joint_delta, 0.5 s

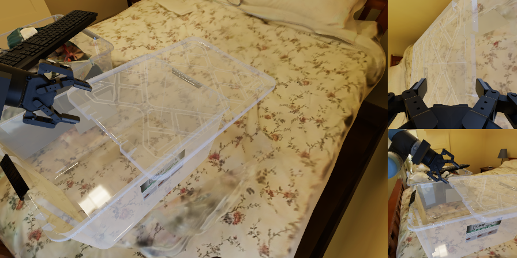R joints -180 -98 126 -165 -114 93, 521 38 342, 67 -40 -62, -67 4 -74, 75. Camera 408 -396 718, 47 40 -79, 65 -76 0

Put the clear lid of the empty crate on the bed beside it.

R500514494522500495499
